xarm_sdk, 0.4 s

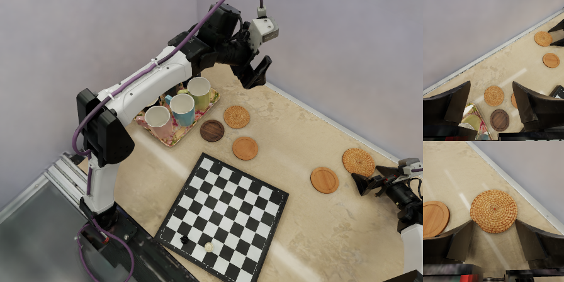R 643 -265 20, 55 77 -31, 82 -57 2, 88. L 587 190 248, 74 -48 -47, -54 -84 0, 88. Camera 142 -1 762, 32 27 -91, 62 -78 -1
right.set_servo_cartesian([643.0, -264.6, 20.5, 177.2, -71.8, 57.6])
right.set_gripper_position(845)
left.set_servo_cartesian([587.1, 190.3, 248.2, -179.4, -61.8, -33.5])
left.set_gripper_position(847)

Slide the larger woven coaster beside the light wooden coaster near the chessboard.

right.set_servo_cartesian([652.0, -199.4, 10.8, 179.8, -71.4, 59.9])
right.set_gripper_position(850)
left.set_servo_cartesian([586.9, 190.4, 248.4, -179.3, -61.9, -33.6])
left.set_gripper_position(850)
